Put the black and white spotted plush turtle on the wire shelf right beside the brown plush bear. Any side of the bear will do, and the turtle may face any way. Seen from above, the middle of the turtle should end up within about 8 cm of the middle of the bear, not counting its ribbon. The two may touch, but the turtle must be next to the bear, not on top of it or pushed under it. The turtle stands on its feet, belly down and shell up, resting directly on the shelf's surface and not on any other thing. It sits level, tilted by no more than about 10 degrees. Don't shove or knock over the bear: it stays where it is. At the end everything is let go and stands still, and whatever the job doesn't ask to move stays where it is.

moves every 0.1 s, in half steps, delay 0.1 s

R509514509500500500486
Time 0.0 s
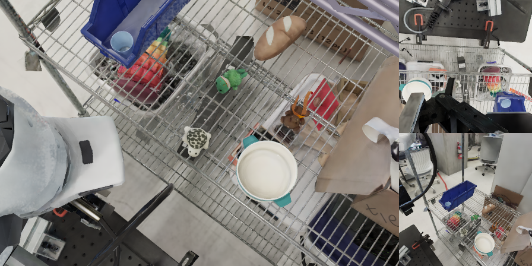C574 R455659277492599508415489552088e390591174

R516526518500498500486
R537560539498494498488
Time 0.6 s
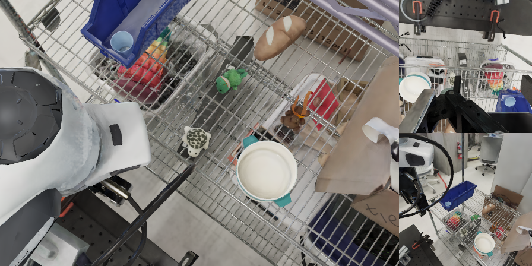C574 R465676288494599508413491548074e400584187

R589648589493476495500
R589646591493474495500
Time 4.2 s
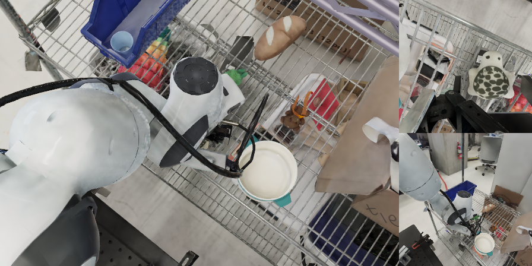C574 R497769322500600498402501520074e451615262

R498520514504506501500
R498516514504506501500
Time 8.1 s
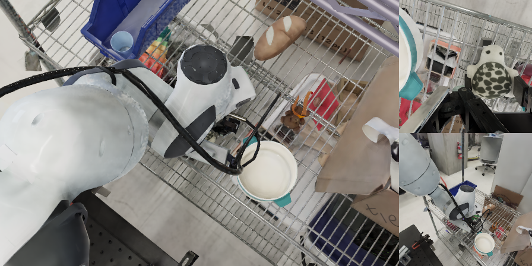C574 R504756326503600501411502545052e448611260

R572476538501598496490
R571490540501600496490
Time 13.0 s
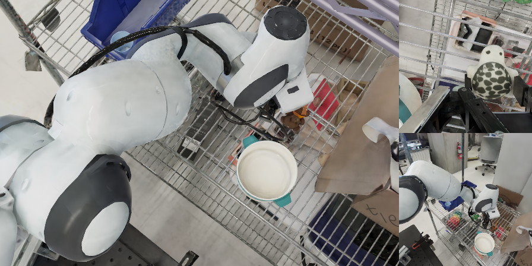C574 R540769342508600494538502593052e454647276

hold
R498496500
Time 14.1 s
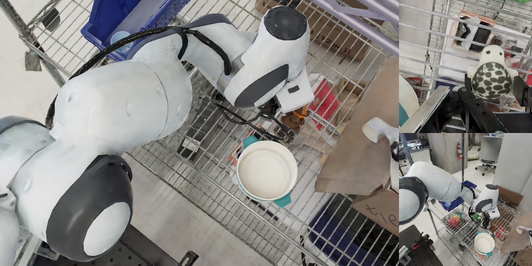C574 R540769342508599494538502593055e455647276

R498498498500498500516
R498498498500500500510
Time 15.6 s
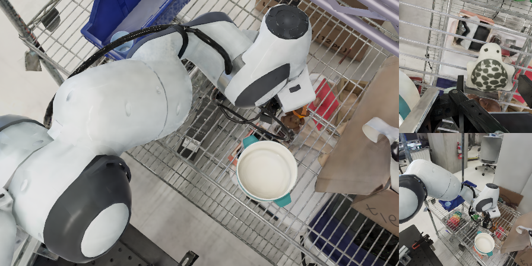C574 R541763343509600496538500593068e454643275

R493382493
R492366487494498503521
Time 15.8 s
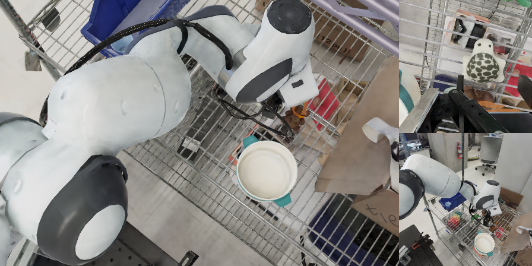C574 R541758344509600497538499593068e453640274

R488358484494498503521
R488372482494498503518
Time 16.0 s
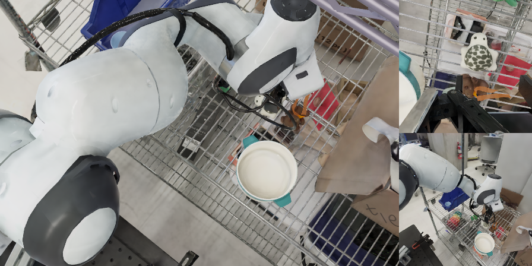C574 R541747344509600497537499593079e452634273

R488390482494500503509
R490424483494500501500
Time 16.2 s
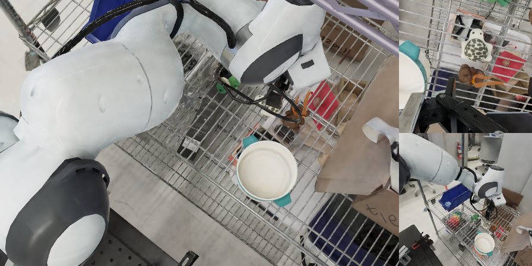C574 R541736344508600497537499593089e450628271

R492450483494500501500
R494478483492500501500
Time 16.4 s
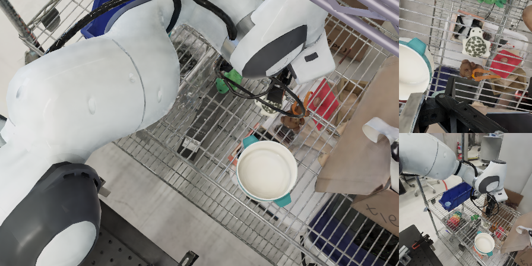C574 R541732344508600498537499593089e450626270

R496492485492500501500
R498500488492500499500
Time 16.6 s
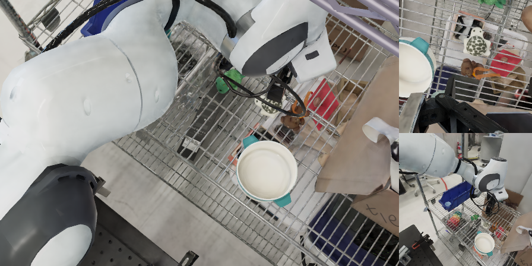C574 R540731343508600497537500593089e449624270

R499500490492500499500
R501498490494500499500
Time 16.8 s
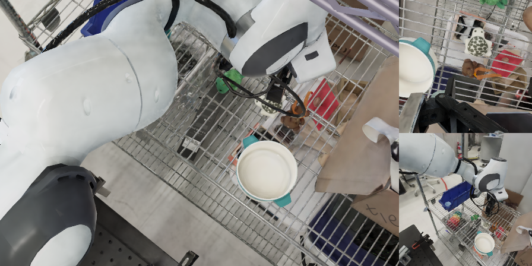C574 R540731343508600496537501593089e449624270

R501498494
R503498496
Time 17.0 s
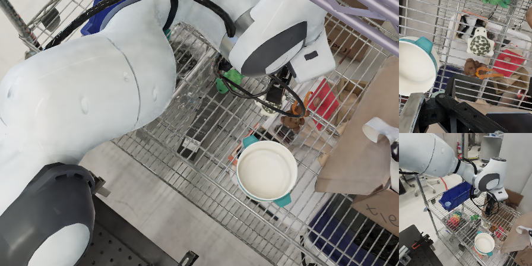C574 R540731342508600495537502593089e449624270

hold
hold
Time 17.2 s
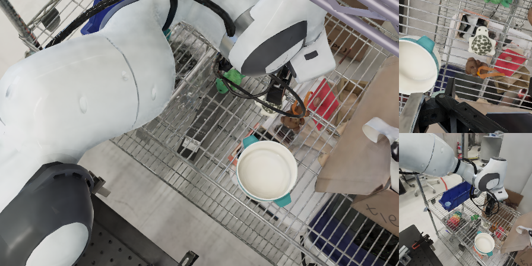C574 R540731342508600495537502593089e449624270

R502500502
R501502504
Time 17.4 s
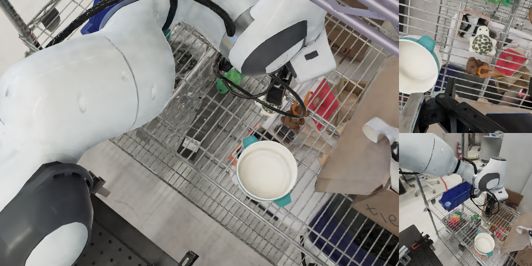C574 R540731342508600495537502593089e449624270

R501502504
R501502504
R501502504
R503502504
R503502504
R503502504
R502502502
R502502502
hold
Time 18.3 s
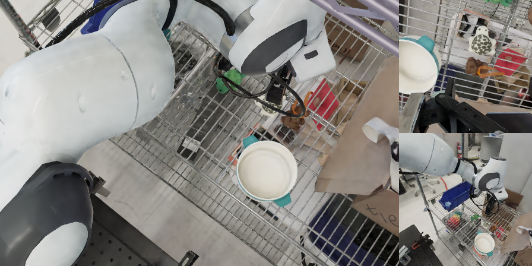C574 R540731342508600495537502593089e449624270

hold
hold
hold
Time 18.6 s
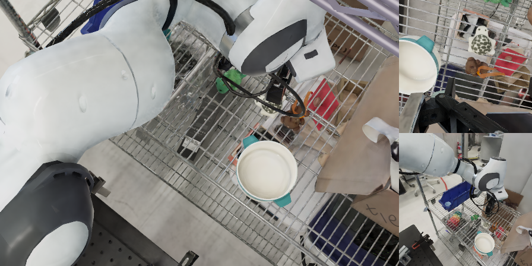C574 R540731342508600494537502593089e449625270

hold
hold
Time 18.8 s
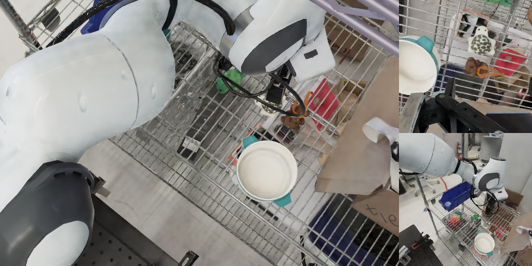C574 R540731342508600494537502593089e449625270

done
